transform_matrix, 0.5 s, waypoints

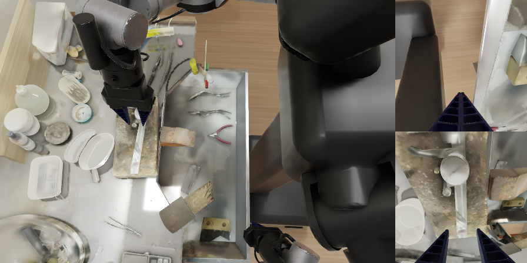R 412 -2 107, 1 26 -97, -100 4 1, 36. L 51 236 -193, 17 -34 -93, 98 1 18, 2. Camera 238 252 780, 2 -33 -94, -100 -5 0
right matrix: -0.043 -0.999 0.006 0.412 -0.966 0.043 0.256 -0.002 -0.256 0.006 -0.967 0.107; gripper: 0.036
left matrix: 0.054 0.984 0.172 0.051 0.941 0.007 -0.337 0.236 -0.333 0.180 -0.925 -0.193; gripper: 0.002

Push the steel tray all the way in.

right matrix: -0.043 -0.999 0.007 0.413 -0.966 0.043 0.257 -0.005 -0.257 0.004 -0.966 0.117
left matrix: 0.066 0.979 0.194 0.123 0.940 0.004 -0.341 0.236 -0.335 0.205 -0.920 -0.190; gripper: 0.004
